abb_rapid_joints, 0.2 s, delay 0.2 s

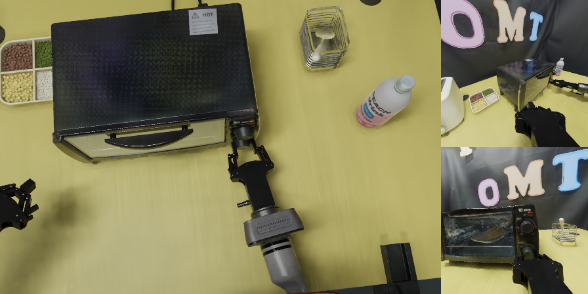R joints -2 129 -162 -57 -103 60 132, 358 -37 69, 97 20 -15, 20 -98 -4, 35. L joints 27 -89 68 90 67 73 -98, 286 340 190, 70 -53 -47, -61 -80 0, 0. Camera 166 24 869, 24 -2 -97, -7 -100 0
T_ROB_R: MoveAbsJ [-2.1,129.0,-162.1,-56.9,-103.4,59.9,131.7], vmax, fine, tool0;
T_ROB_R: g_MoveTo 35.1;
T_ROB_L: MoveAbsJ [26.5,-89.4,67.7,89.7,67.3,72.7,-98.4], vmax, fine, tool0;
T_ROB_L: g_MoveTo 0.0;

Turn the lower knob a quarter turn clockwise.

T_ROB_R: MoveAbsJ [-1.8,128.5,-162.4,-57.4,-102.9,59.8,134.3], vmax, fine, tool0;
T_ROB_R: g_MoveTo 29.0;
